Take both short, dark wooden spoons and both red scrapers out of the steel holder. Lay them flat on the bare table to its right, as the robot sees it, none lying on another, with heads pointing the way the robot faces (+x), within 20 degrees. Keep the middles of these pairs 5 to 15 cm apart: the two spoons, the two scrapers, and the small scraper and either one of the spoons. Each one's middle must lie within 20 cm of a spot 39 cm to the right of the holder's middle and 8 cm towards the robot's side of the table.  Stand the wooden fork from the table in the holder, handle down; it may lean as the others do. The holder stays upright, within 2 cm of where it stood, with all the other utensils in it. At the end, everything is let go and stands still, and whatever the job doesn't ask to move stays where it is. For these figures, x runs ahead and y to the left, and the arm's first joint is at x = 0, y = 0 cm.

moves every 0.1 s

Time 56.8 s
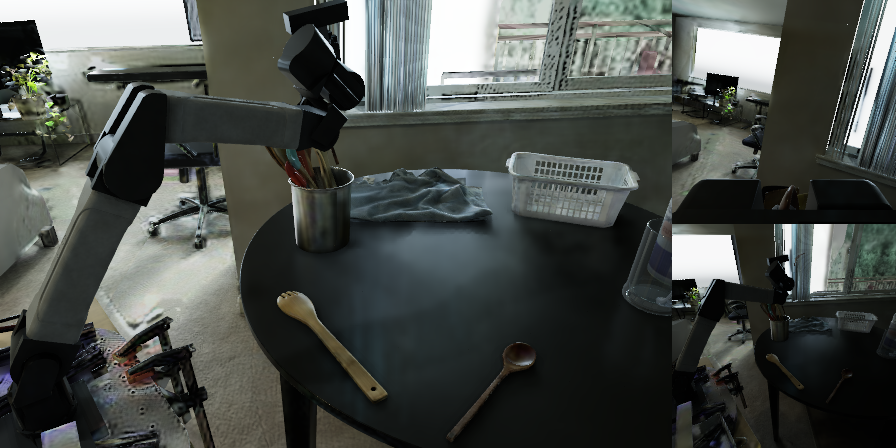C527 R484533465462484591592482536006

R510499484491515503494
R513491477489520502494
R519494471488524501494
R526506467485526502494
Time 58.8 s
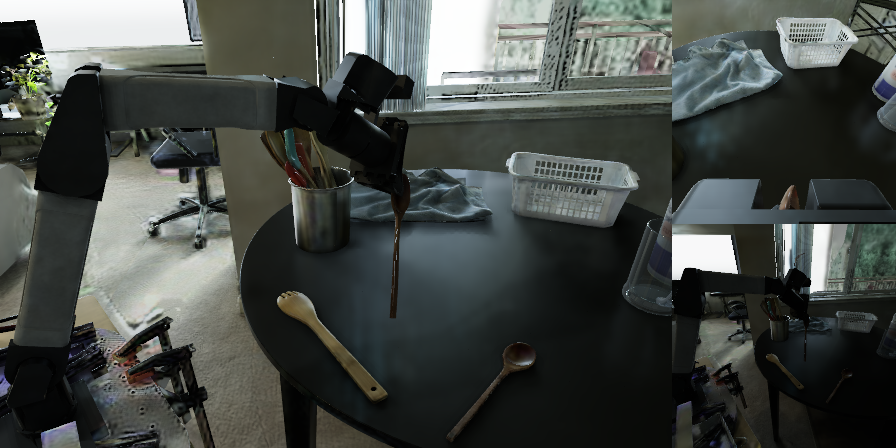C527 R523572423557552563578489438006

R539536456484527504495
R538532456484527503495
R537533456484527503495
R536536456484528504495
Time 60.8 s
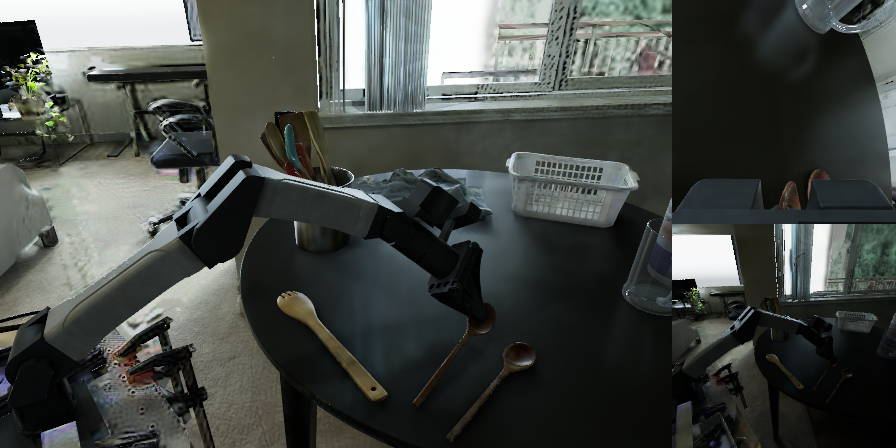C527 R558622402579561491538441429006

R507511497503502499516
R507509497503502499516
R507509497503502499515
R506508497503502499500
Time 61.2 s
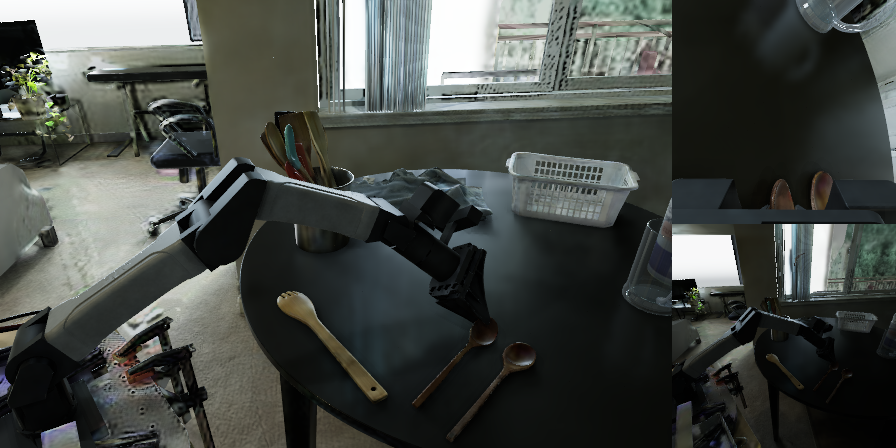C527 R558624402579561491538441429022

R504506497502502499500
R503503497
R502500499
hold
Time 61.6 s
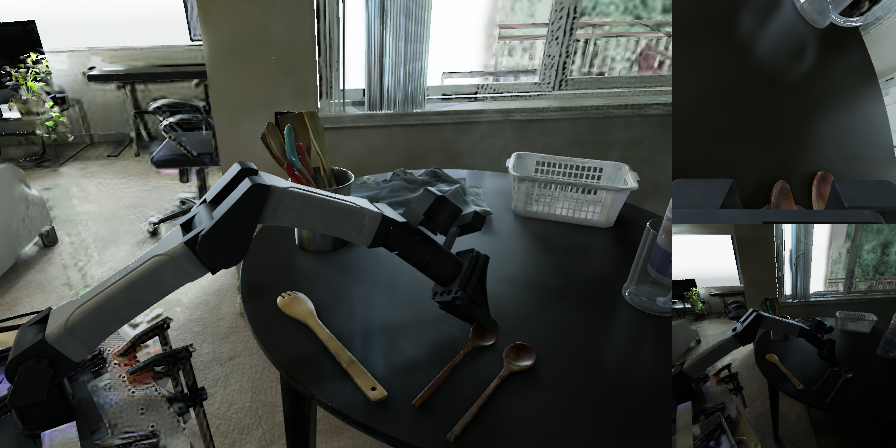C527 R559625401579560491536442427022

hold
hold
hold
hold
R495497501
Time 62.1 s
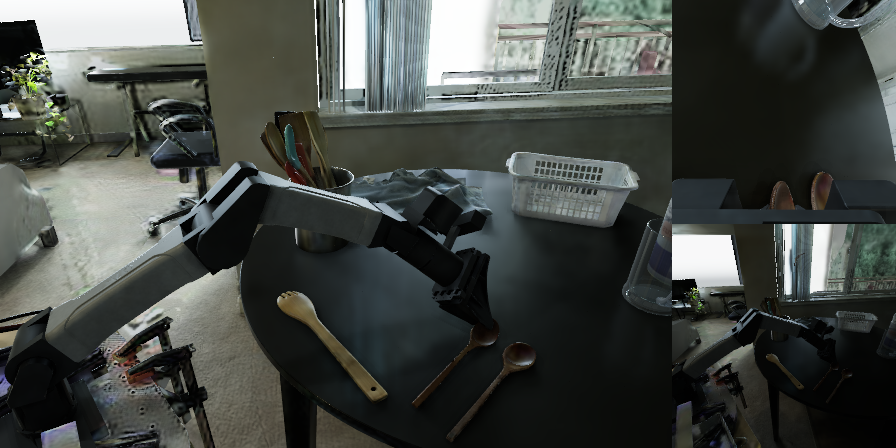C527 R559625401579560491536442427022

R492494501
R480487502
R469478502
R458464514503497503500
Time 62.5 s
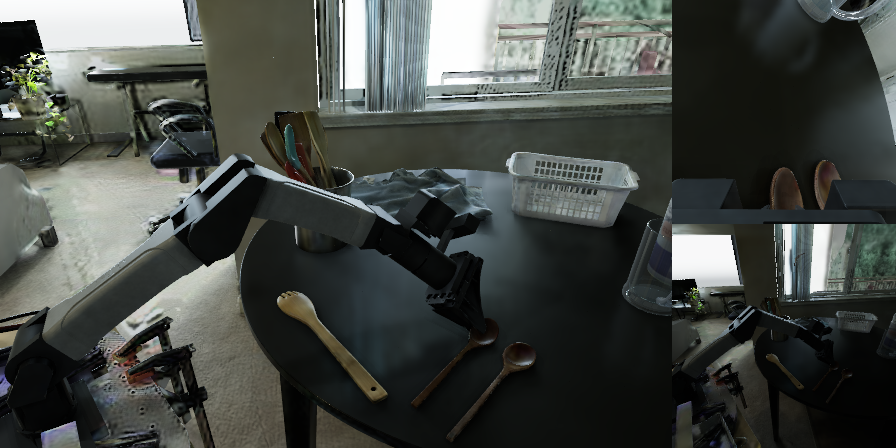C527 R555626400578562491537442427021

R454454530507494503500
R455445548512491503500
R455443557515489504500
R454448559516488506500
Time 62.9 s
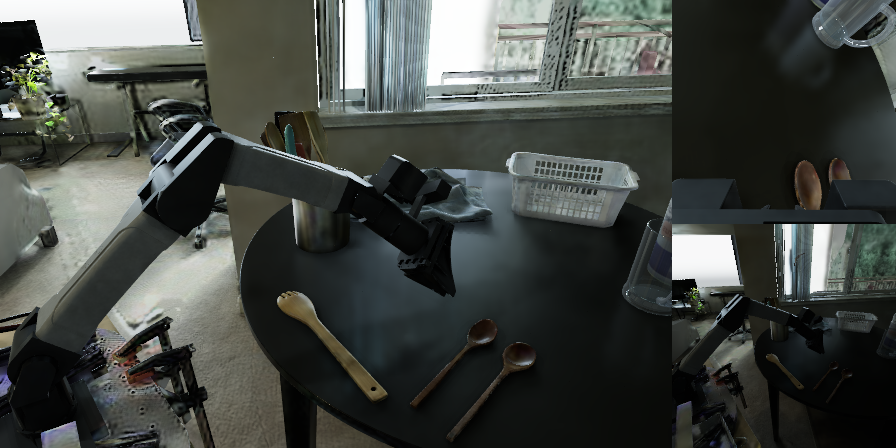C527 R544613414577563504544451425021

R451457555515488509500
R449463552514488511505
R449462552514488511505
R449456553515487510500
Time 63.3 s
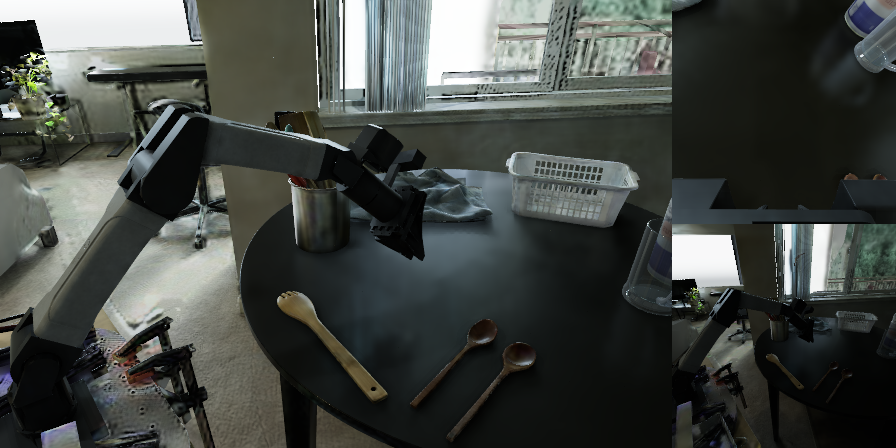C527 R533606431570568522556466425026

R450449555516487509500
R450445554517487508500
R450444554517488508500
R448447552517488509500
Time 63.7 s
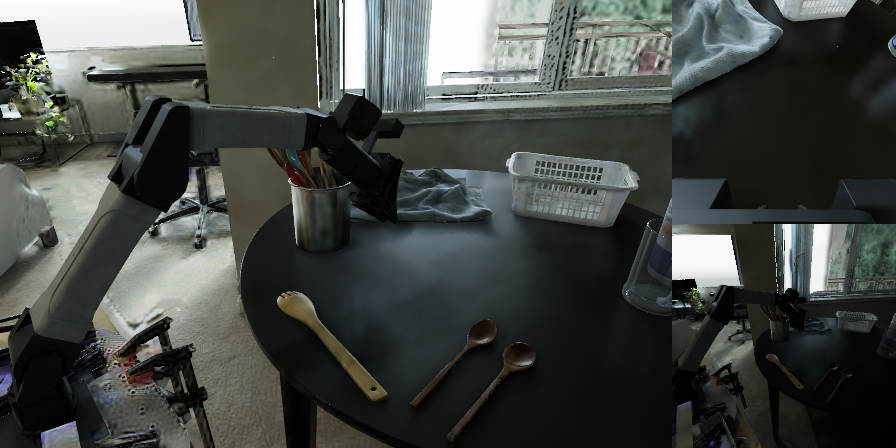C527 R522596449562567541567482428026

R447450551516488509500
R448458547513489508500
R450466544510491508500
R457477536507493507500
